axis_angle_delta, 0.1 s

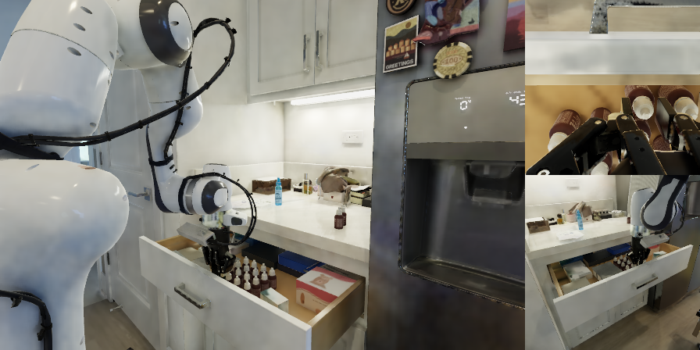R 510 43 -132, 0 0 -100, 39 92 0, 28. Camera -183 -369 278, 93 36 -12, 36 -93 0

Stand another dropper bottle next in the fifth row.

position: 0.1 0.0 0.0; rotation: -0.75 0.57 0.34 0.4
